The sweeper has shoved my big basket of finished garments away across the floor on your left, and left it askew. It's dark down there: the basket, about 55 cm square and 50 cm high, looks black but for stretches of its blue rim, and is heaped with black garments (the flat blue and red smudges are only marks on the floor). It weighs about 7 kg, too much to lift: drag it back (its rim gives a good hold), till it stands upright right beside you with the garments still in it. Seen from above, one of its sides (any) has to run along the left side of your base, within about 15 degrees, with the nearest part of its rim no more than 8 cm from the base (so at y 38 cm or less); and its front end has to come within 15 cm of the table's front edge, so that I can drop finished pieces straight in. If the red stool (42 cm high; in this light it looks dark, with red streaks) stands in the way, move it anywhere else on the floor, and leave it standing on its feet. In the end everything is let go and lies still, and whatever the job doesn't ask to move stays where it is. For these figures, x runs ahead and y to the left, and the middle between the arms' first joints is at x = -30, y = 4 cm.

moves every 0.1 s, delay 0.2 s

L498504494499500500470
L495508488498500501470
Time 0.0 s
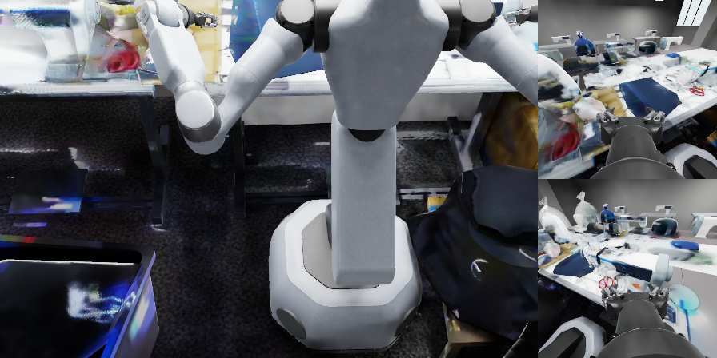C553 R674792623465561571591503542090e677758484 L454790621529559576594499465090e462756478

L490514478495499502478e508471486
L488518472494499502494e510463484
L483525461492498503500
L481529455491498503500
L480531451490498503500e518471485
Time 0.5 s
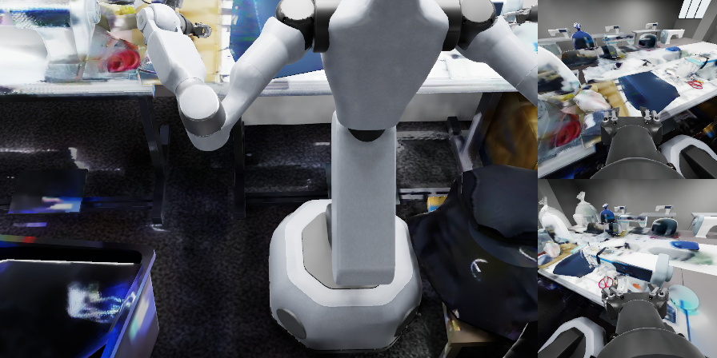C553 R674792623465561571591503542090e677758484 L451796612528564572594499465060e466747474

L480533449489498503500e517471488
L479535446489498503500
L479535447489498502500
L479535446489498502500
L479534446489498503500e514497493
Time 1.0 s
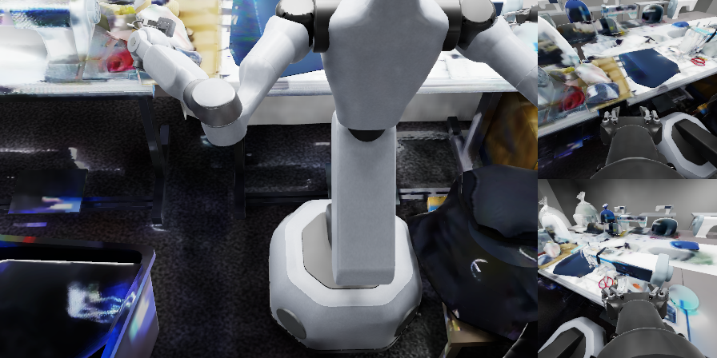C553 R674792623465561571591503542090e677758484 L441813586522577559595498467060e475736467

L479534446489498503500e514502493
L480532450491498503500
L480533448491498503500
L480534446489497503500
L480534446489497503500e505505498
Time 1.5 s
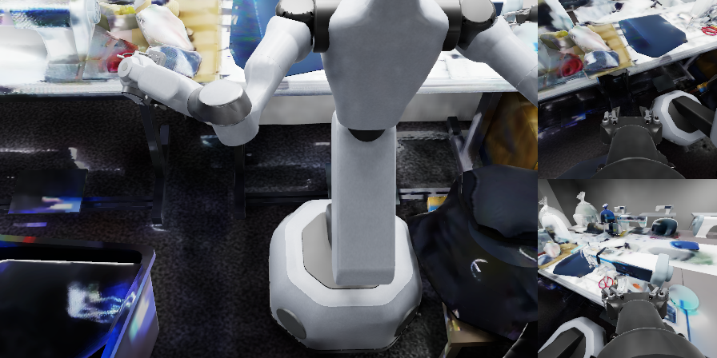C553 R674792623465561571591503542090e677758484 L432830559516588544595498470060e481733465

L481533446490498503500e504510498
L481533449491498502500
L480533448490498502500
L480534448490498503500
L481534448490498503500e497511501
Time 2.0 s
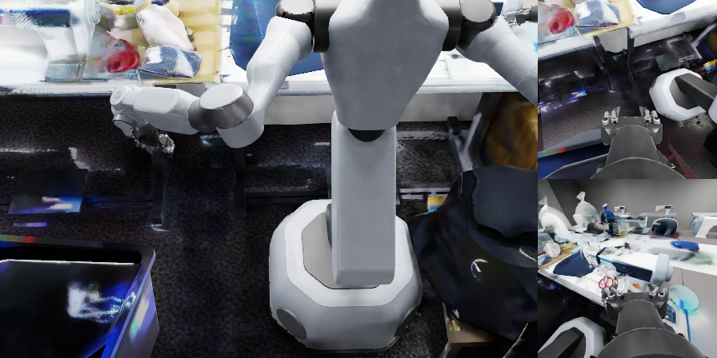C553 R674792623465561571591503542090e677758484 L422847531510596527596497473060e482734464

L482535449490499503500e495514502
L481536452491499503500
L483540454493498502500
L484543456494498501500
L487541464495499501500
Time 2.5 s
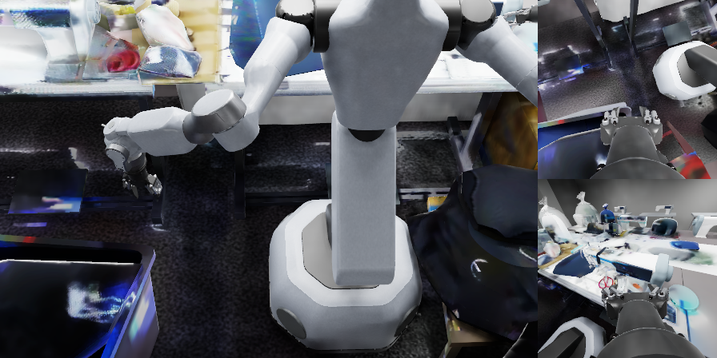C553 R674792623465561571591503542090e677758484 L412864504504599510597499475060e479739466

L489538472497499501500
L493531480
L495525484
L496516491
L498510495
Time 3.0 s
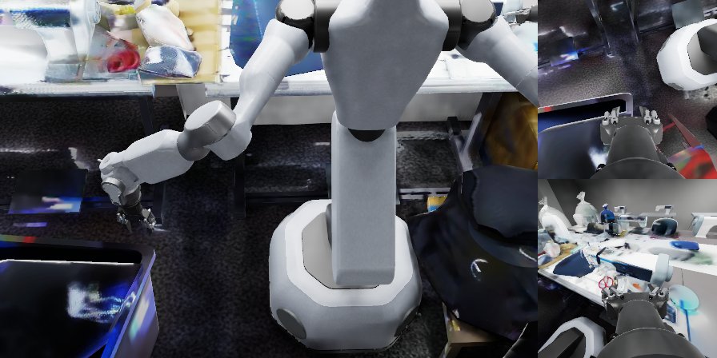C553 R674792623465561571591503542090e677758484 L407882488502600504597498477060e475749469

L498504499
L499502500
hold
hold
hold
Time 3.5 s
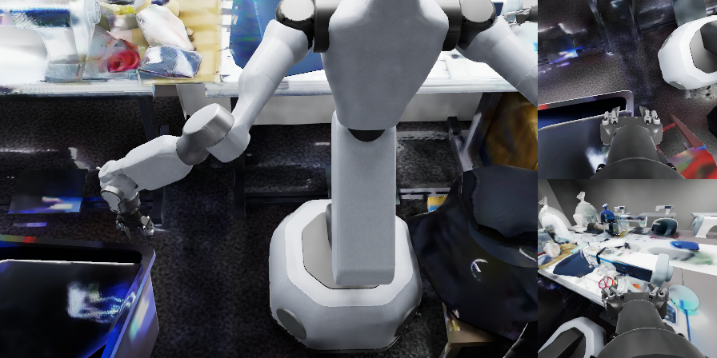C553 R674792623465561571591503542090e677758484 L406886486503600504597498477060e474752470

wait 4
L499506500
L498511499
L498519498
L497525497
L497531497
L496534497
L498535497
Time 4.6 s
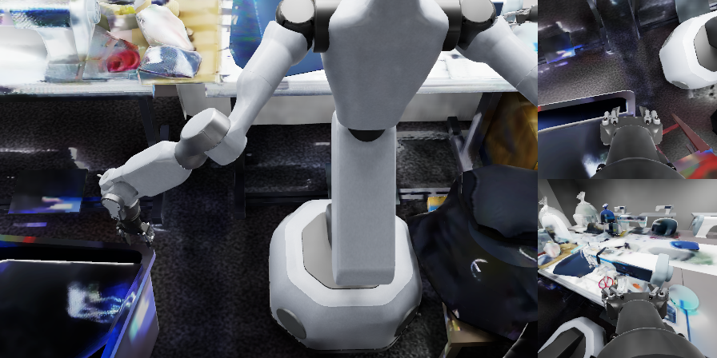C553 R674792623465561571591503542090e677758484 L405895486502600504597499476060e472758473

L500535498
L501533499
L501530500
L500500500
L500500500500500500500
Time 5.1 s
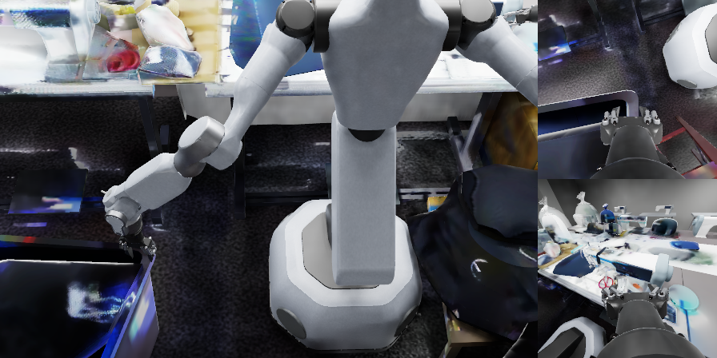C553 R674792623465561571591503542090e677758484 L404910484502600504597499476060e469771480

L497497501
hold
hold
hold
hold
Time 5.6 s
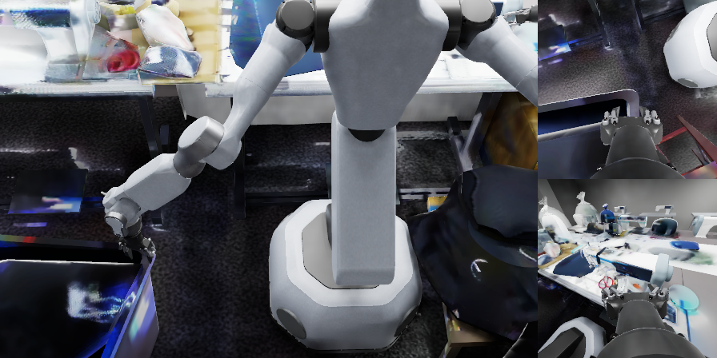C553 R674792623465561571591503542090e677758484 L403911484502600503597499476060e469771480

L502499501
L504499501
L505499501
L506499502500499499500
L506499502
L506500503
L505501503
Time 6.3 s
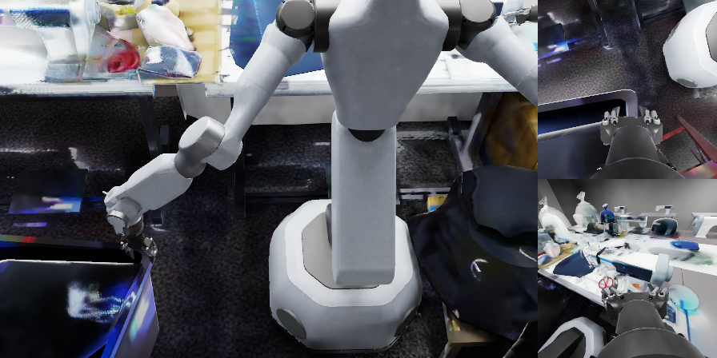C553 R674792623465561571591503542090e677758484 L405911484502600502597498477060e469771479

L503502503
L503504504
L503506504
L503506504
L502504504
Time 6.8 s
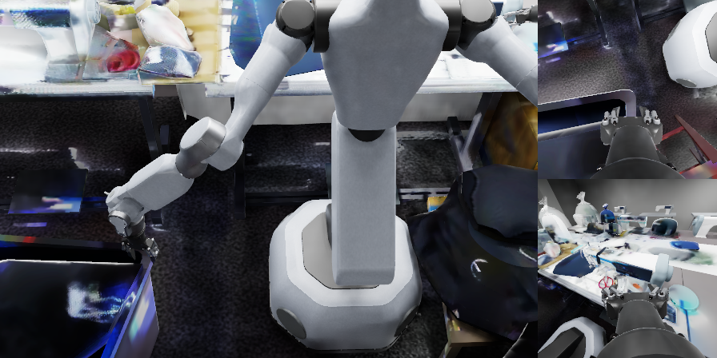C553 R674792623465561571591503542090e677758484 L406911484502600502597498477060e470771479

L502504505
L502506505
L502506505
L501506506
L501506506
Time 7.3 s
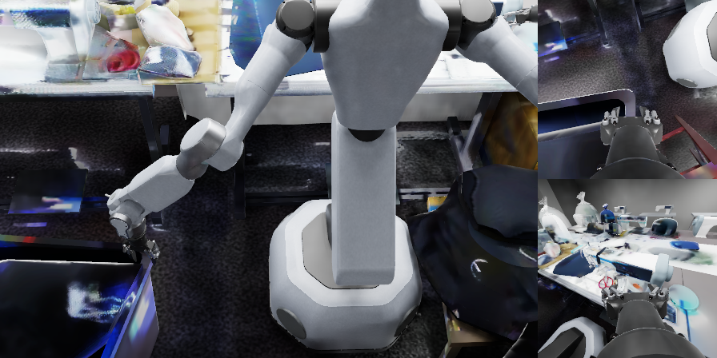C553 R674792623465561571591503542090e677758484 L406914483502600502597498477060e470773480

L500506507
L500504507
L500504508
L501505508
L501506508
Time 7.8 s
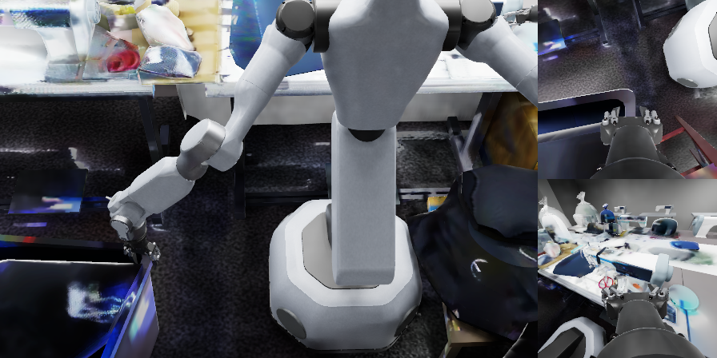C553 R674792623465561571591503542090e677758484 L406916483502600502597498477060e469774481

L501506509
L501506509
L500506509
L501505510
L501505510
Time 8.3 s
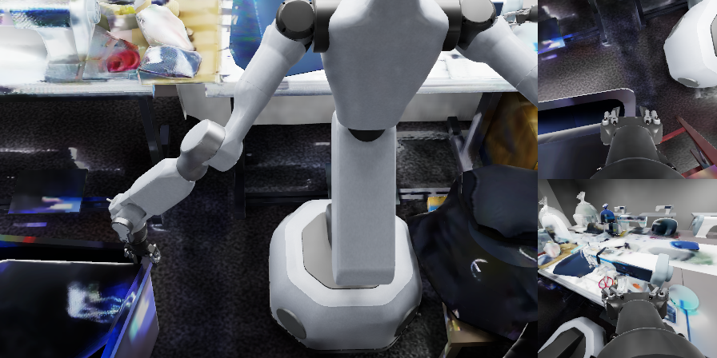C553 R674792623465561571591503542090e677758484 L406918482502600501597498478060e469776483

L501506510
L501507511
L500506511
L500506511
L500505511
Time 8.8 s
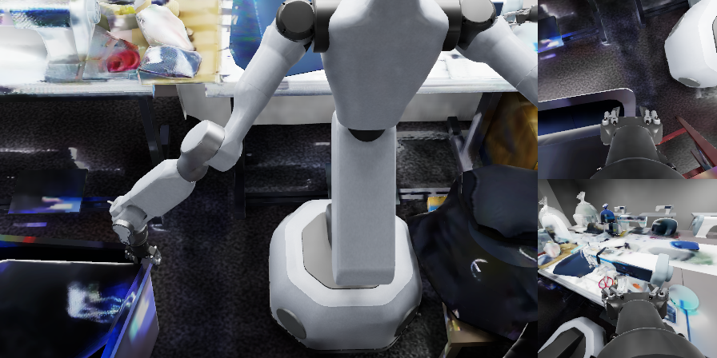C553 R674792623465561571591503542090e677758484 L407920482502600501597498478060e469778484

L500505511
L500506511
L500506512
L500505512
L500503512
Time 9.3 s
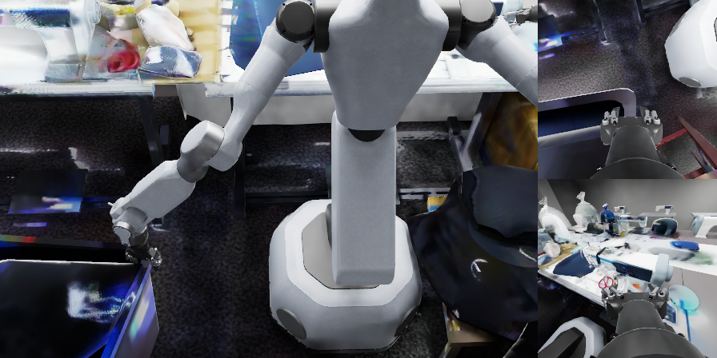C553 R674792623465561571591503542090e677758484 L407922482502600501597498478060e469780486

L500502512
L500501512
L500501512
L500501512
L500501512
L500501512
L500501512
L500501512503501500464
L500501512503501500464
L501501511502501499474
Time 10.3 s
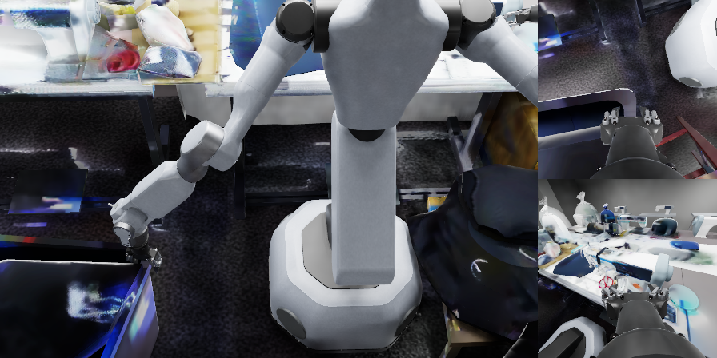C553 R674792623465561571591503542090e677758484 L406923482502600501597498478055e468781486

L502501511502501499491
L501501511502501499493
L501501511502501499493
L501501511502501500493
L501501511
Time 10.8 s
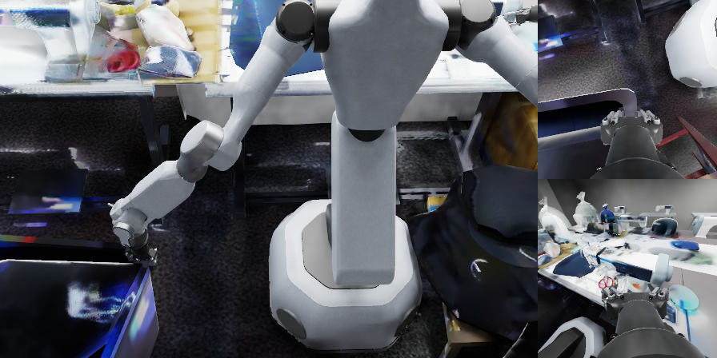C553 R674792623465561571591503542090e677758484 L406923482502600501597498477031e468781487

L501501511
L501501511
L501501511
L501501511
L501501511
L501501511
L501501511
L506504514503501498507
L511504516504501497500
L515505518504501496500
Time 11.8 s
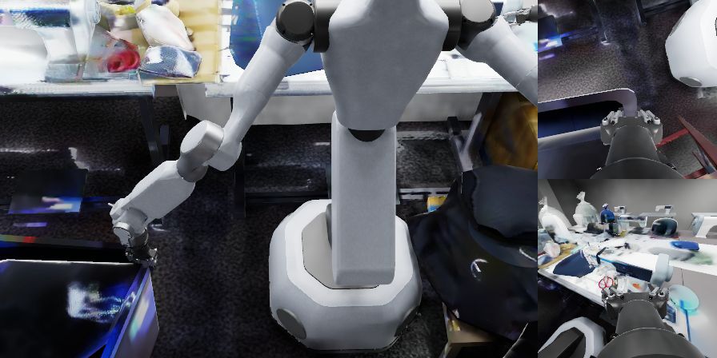C553 R674792623465561571591503542090e677758484 L406923482502600501597498477031e468781486

L519503523504500496500
L522502527504500495500
L524501529504500495500
L524501528504500495500
L524502526504500494500
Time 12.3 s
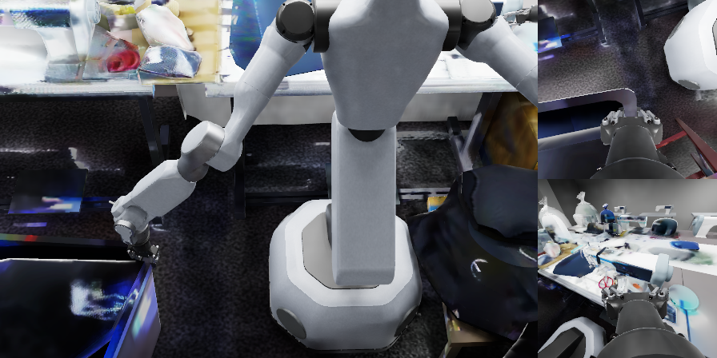C553 R674792623465561571591503542090e677758484 L408923485504600502598497479032e469780486

L524505525504500494500
L524504525504499495500
L522502523504500495500
L524501525504501495500
L525501525504500495507
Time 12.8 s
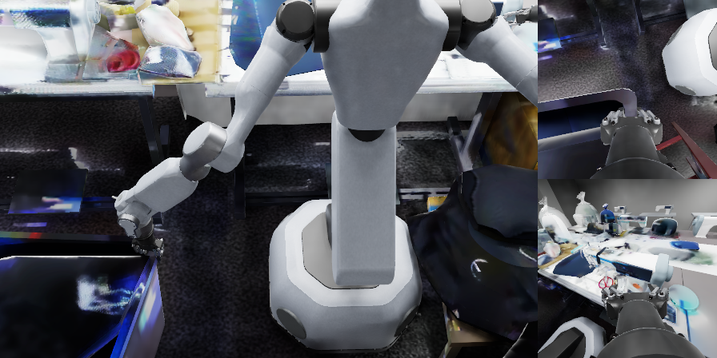C553 R674792623465561571591503542090e677758484 L412922490506600503598494481033e470779484

L525500526504500495500
L525502525504500495500
L525504526504500495500
L525505526504499495500
L527503528505499495500
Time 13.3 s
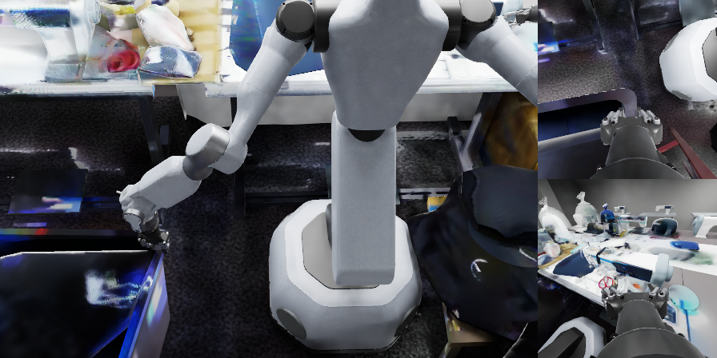C553 R674792623465561571591503542090e677758484 L416921496508600505598493483034e472779482

L526502526505500495500
L532501532506500495500e509501494
L532502533506500495500
L530504531505501495500
L527503526504500496500
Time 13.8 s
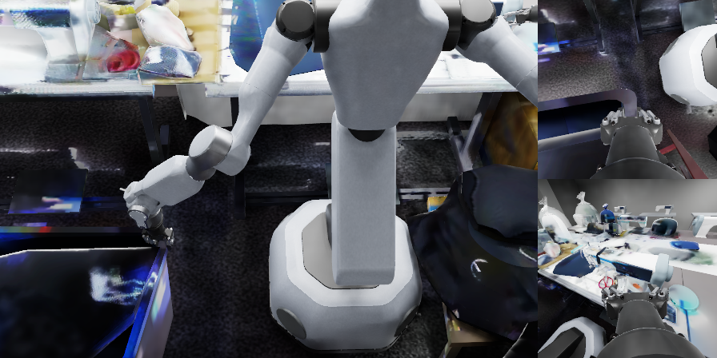C553 R674792623465561571591503542090e677758484 L420921500509599506599492486034e474778481

L528501527504500496500
L534501533505499495500e511502494
L535502535506500495500
L528503528505501495500
L532502533505500495500e509504497
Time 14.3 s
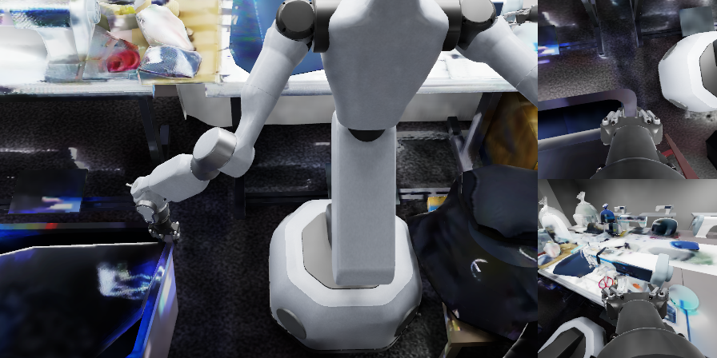C553 R674792623465561571591503542090e677758484 L423921505509599507599492488034e476778479

L533500534506501495500
L533499534506501495500
L530500530505500495500
L528500526504500496500
L527499526504500496500
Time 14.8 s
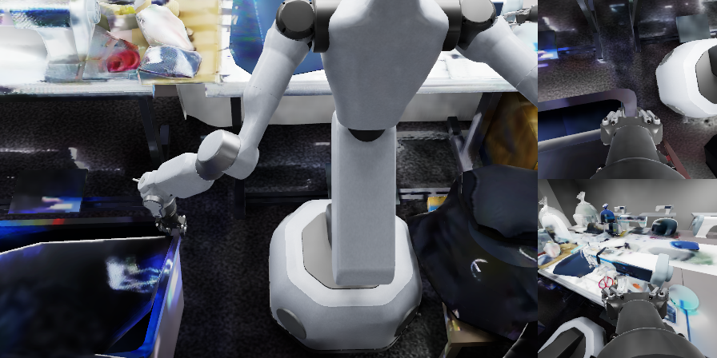C553 R674792623465561571591503542090e677758484 L429921511510599510599492489034e479779478

L529498528504500495500
L526499525504501495500
L526500524505501496500
L530500528505501495500
L531500530505501495500
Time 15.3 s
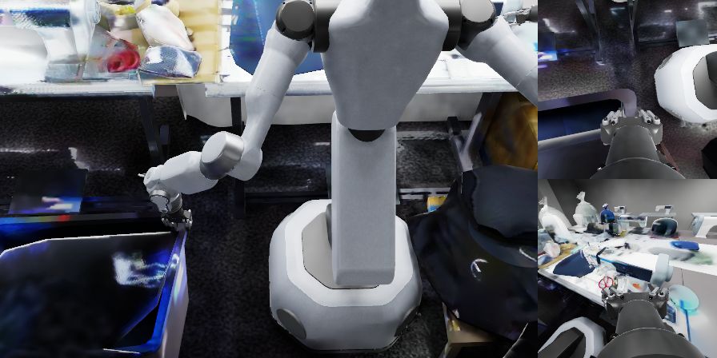C553 R674792623465561571591503542090e677758484 L432920515509599510599492491034e481779477

L532501531505501495500
L532500531505500495500
L532499530505500495500
L532498530505501495500
L529500528505501495500
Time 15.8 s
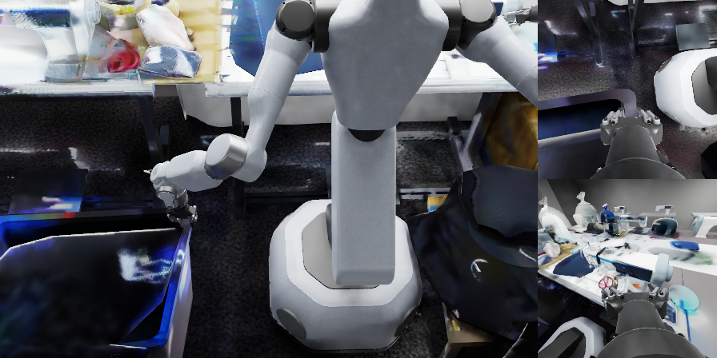C553 R674792623465561571591503542090e677758484 L436920520509599511599492493033e483779476

L527499526505501495500
L526498525504501495500
L527497525504501495500
L527498526505501495500
L526498525505501496500
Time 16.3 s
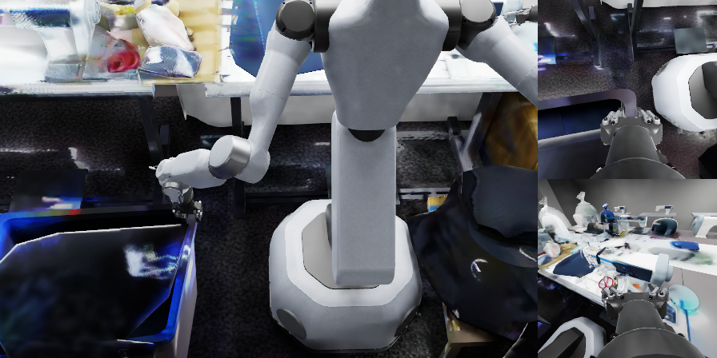C553 R674792623465561571591503542090e677758484 L440919524509599512599491494033e485780476

L525497523504501496500
L525498523504501495500
L525497523505501495500
L524498522504501495500
L524497522504501495500e499499500
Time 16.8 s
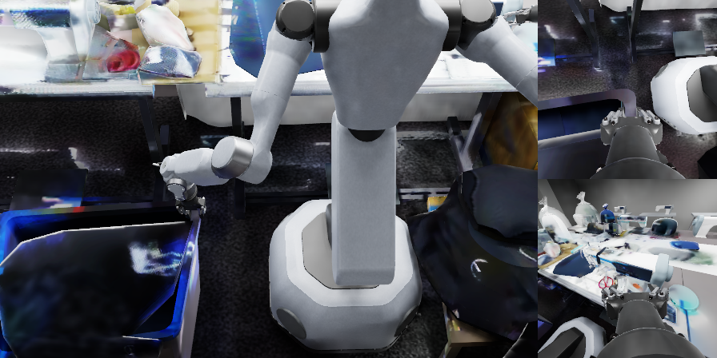C553 R674792623465561571591503542090e677758484 L442919527509599513599491494033e486780475

L524496522504501496500e498498499
L524495522505502496500
L524497522505502495500
L523499521504501495500
L523500521504501495500
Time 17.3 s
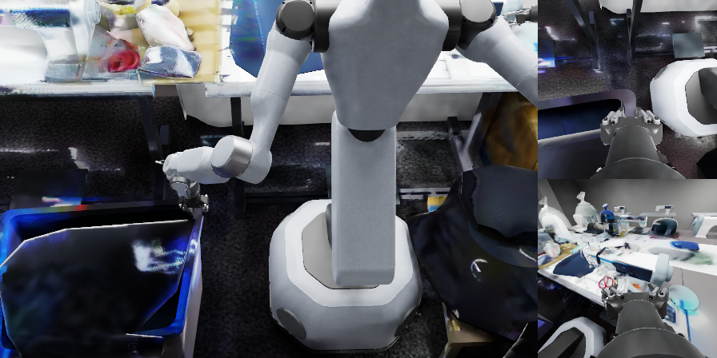C553 R674792623465561571591503542090e677758484 L444918529509599514599491495033e486779475

L524500522504501495500
L525498523504501495500
L526497524505501495500
L525497523505502495500
L523498521505502495500
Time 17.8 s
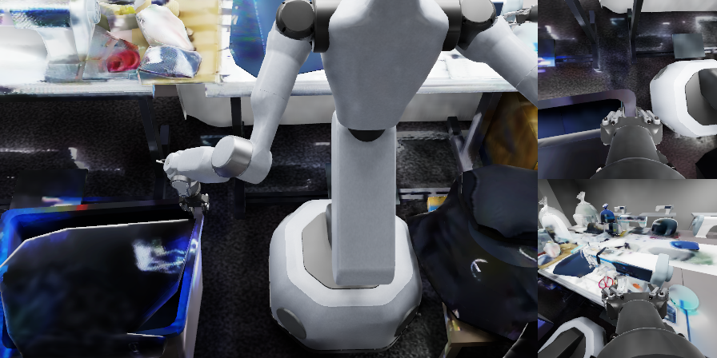C553 R674792623465561571591503542090e677758484 L445918530509599514600491496033e486779475

L521500519504502496500
L521498518504501496500
L500500500500500500500
hold
L502500502
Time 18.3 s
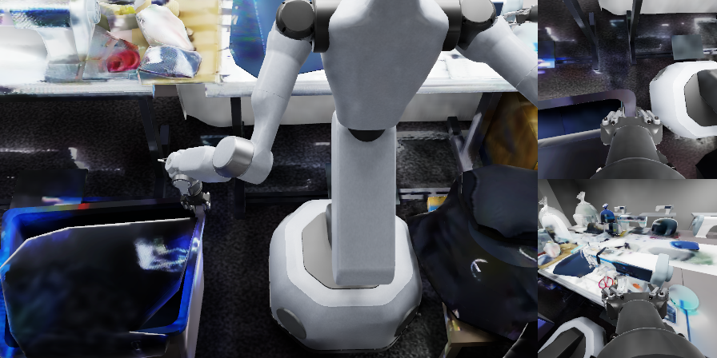C553 R674792623465561571591503542090e677758484 L446917531509599515600491496033e487779474

L502500502
L502500502
L502500502
L502500502
L502500502
L502500502
L502500502
L502500502
L502500502
L502501502500500500514
L502501502500500500506
L502503502
L500505502
L501507502
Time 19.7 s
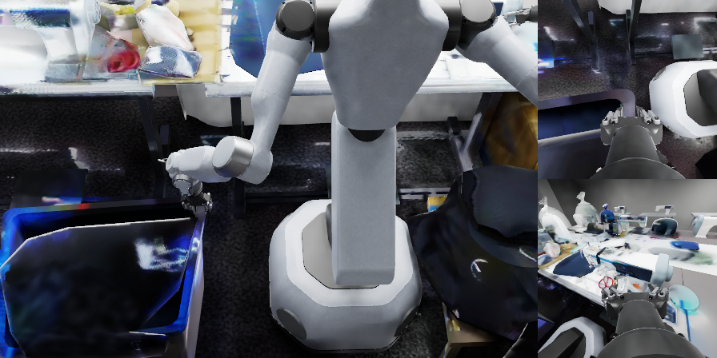C553 R674792623465561571591503542090e677758484 L446918531509599514599491495040e487780475

L501507502
L501506502
L500504502
L500502502
L500501502
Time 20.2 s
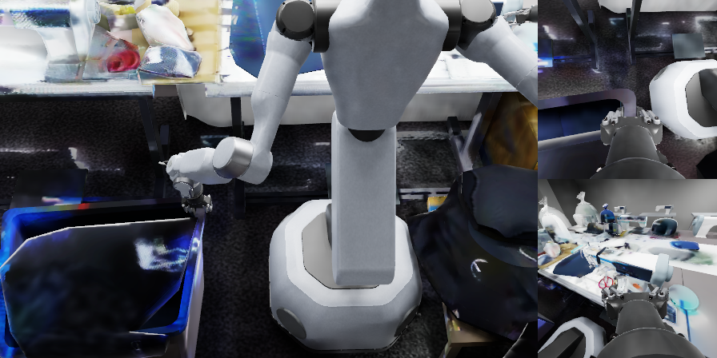C553 R674792623465561571591503542090e677758484 L446921530509599514600491496039e487781476

L500500502
L500500502
L500500502
L500500502
L500500502
L500500502
L505500506502500499495
L509499510503500498495
L514498513503500496494
L519498517504501495494
L519498518504501495495
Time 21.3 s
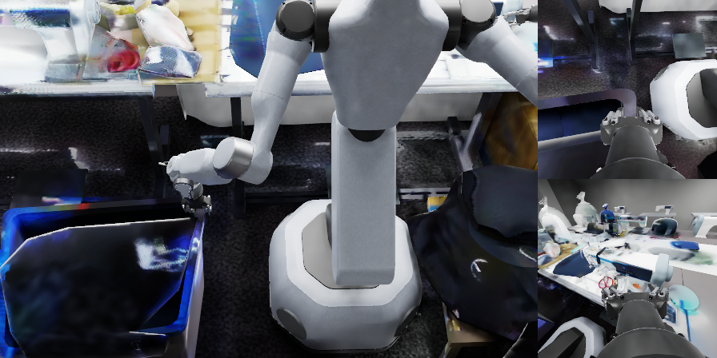C553 R674792623465561571591503542090e677758484 L446921531509599514600491496037e487782476

L523500521504501495495
L527500525504501495507
L531499528505501495500
L535500531506501495500
L536501531505501494500e501503502
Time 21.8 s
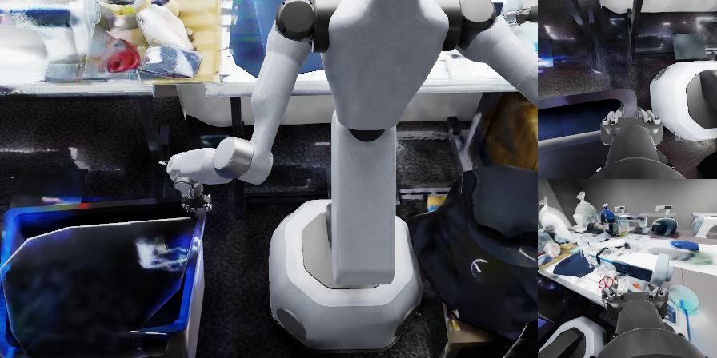C553 R674792623465561571591503542090e677758484 L447921532509599515600491496035e487782476

L536501529505502494500e498503503
L541501533505501494500e499503502
L538499529505502493507
L547499537506502493500e502504502
L546498537506502493500e500502501
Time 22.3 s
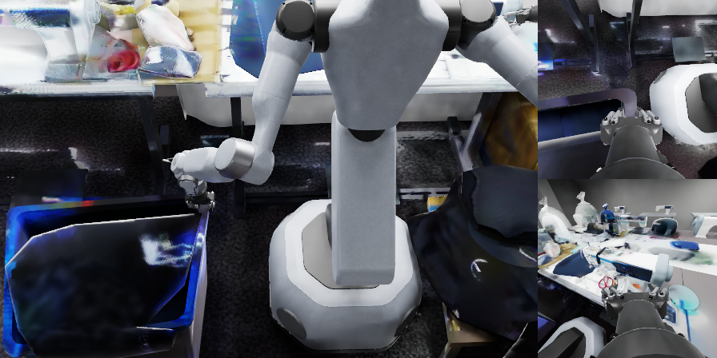C553 R674792623465561571591503542090e677758484 L449921535508598516600492497034e488782476

L554497543507502492500
L553495541507503492500
L558495546508503491500e502503501
L555494544509503490500e498500501
L563492551509503490500e500500500
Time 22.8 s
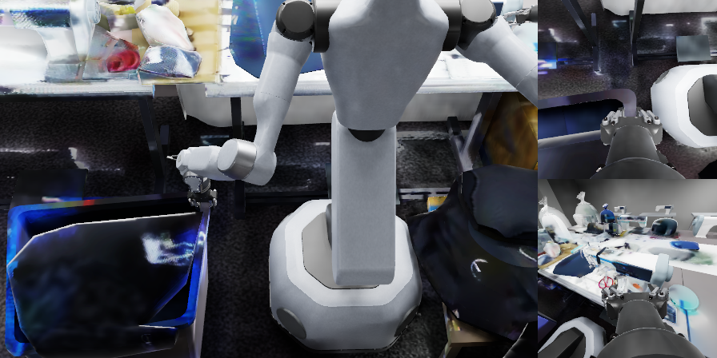C553 R674792623465561571591503542090e677758484 L449921536506599515600494498034e489783476

L558491545508504490500
L566488553509504490500
L566487551510504489500e498497499
L556490543509503489500e493496500
L562486549510503489500e494494498
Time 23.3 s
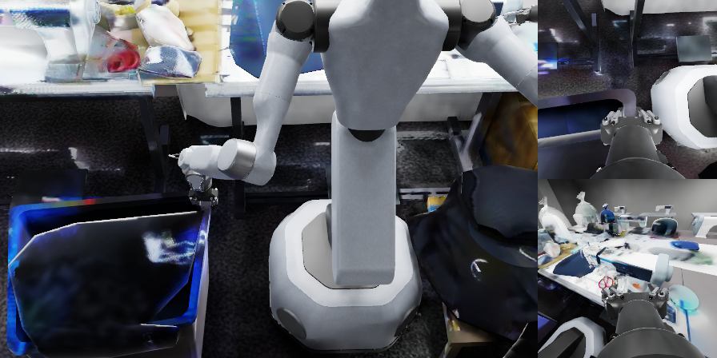C553 R674792623465561571591503542090e677758484 L450921537505599514600495499034e489783476

L562483548510503489500e494492497
L562483548510504489500e494492498
L563481547509504489500e494491497
L557485543508505490500
L561484548509505489500e498497499
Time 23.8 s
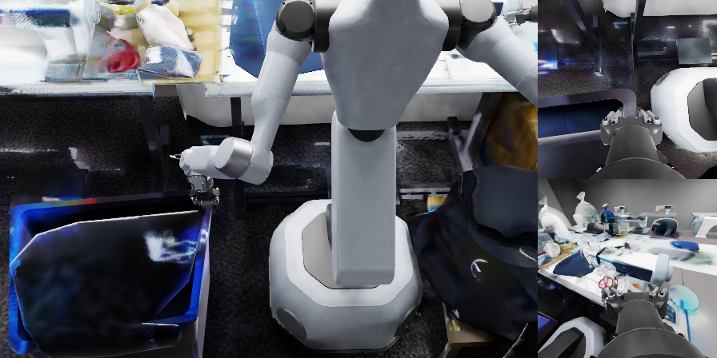C553 R674792623465561571591503542090e677758484 L451922539505599516600495500035e487782476

L558486545510505489500
L558485544510505489500
L549488538508503490500e493495500
L558483548510504490500e495495499
L554488543509504490500
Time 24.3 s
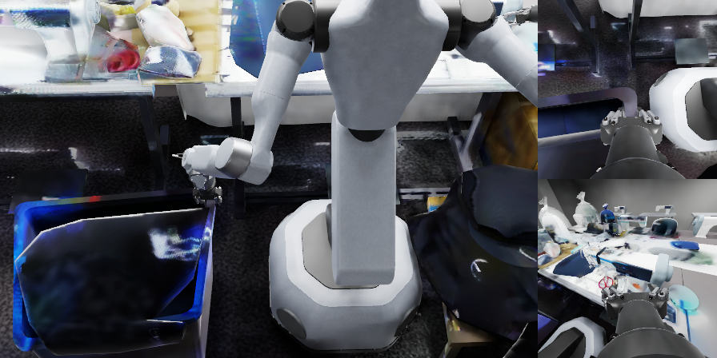C553 R674792623465561571591503542090e677758484 L454921540505599516600495499034e487782476

L557489548510503491500
L553492545509502491500e502505503
L545496539508501492500e498506505
L533498529505501495500
L530498524504500496500e503506503
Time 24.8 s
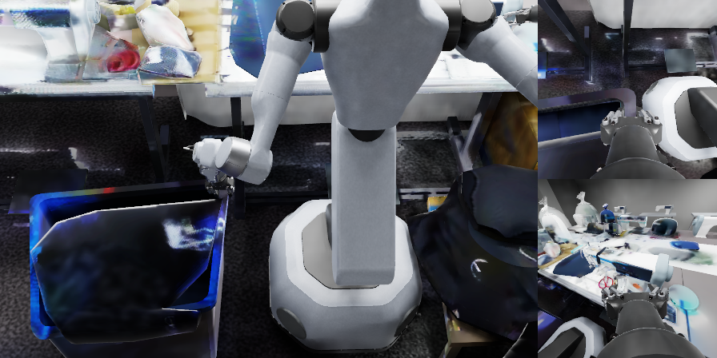C553 R674792623465561571591503542090e677758484 L465919551511597522599490497035e487782476

L528498521504500496500e499503502
L534495527505501495500e499503503
L536493528506502495500
L543492534506501494500e503505503
L543491535506501493500e500505503
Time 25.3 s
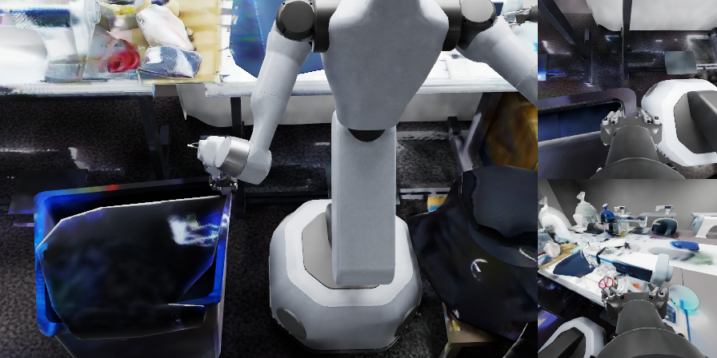C553 R674792623465561571591503542090e677758484 L467920553508597522600492498034e487782477

L552489543508500493500e502507504
L551488542508502492500
L547488539508502492500
L534490529506501494500
L525494521504500496500
